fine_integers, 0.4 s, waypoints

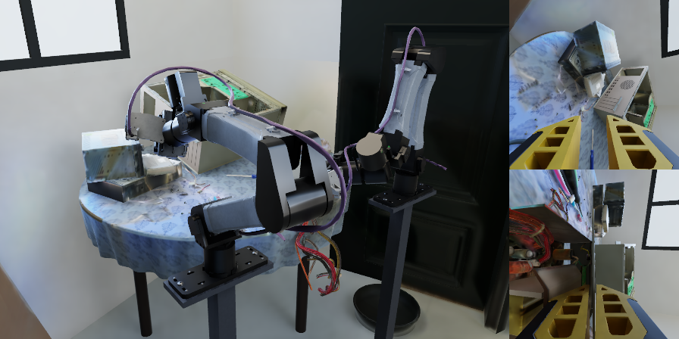R 101 -36 105, 86 47 -20, 20 7 98, 2. L 246 305 226, 92 -1 -39, 37 -34 87, 20. Camera -597 677 490, 75 -57 -35, -61 -80 0
10148,-3586,10469,10742,17429,14450,213,24645,30482,22581,17999,12523,11805,1987

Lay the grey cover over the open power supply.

10183,-3830,10242,10626,17495,14312,1443,24661,30487,22589,17998,12536,11825,1948
